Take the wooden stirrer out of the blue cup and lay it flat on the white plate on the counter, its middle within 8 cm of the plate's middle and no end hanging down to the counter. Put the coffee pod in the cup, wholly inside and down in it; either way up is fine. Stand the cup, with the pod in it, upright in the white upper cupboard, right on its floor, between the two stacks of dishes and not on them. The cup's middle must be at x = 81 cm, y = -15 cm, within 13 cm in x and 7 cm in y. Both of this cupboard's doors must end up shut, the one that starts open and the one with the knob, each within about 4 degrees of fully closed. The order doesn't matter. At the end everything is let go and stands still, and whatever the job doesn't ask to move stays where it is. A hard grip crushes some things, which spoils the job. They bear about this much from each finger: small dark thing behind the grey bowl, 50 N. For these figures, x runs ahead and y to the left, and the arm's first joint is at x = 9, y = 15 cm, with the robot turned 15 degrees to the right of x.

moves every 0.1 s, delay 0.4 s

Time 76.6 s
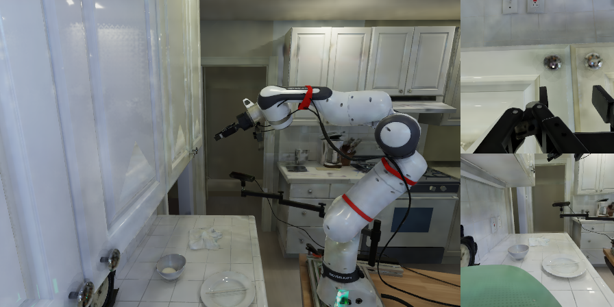C514 R483549517414550504495500400053e625530434

hold
hold
hold
hold
hold
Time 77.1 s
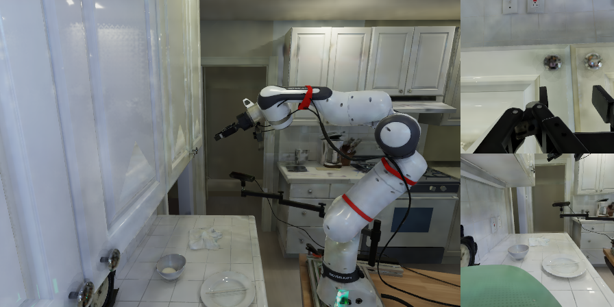C514 R483549517414550504495500400053e625530434

hold
hold
hold
hold
hold
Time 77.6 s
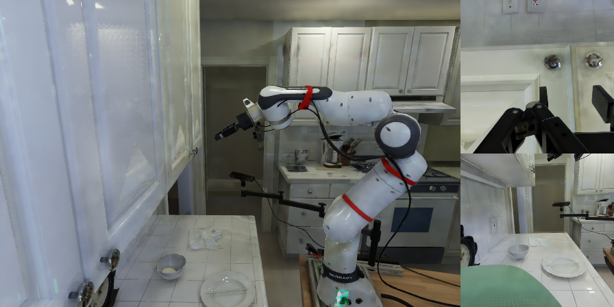C514 R483549517413550505495500400053e625530434

done
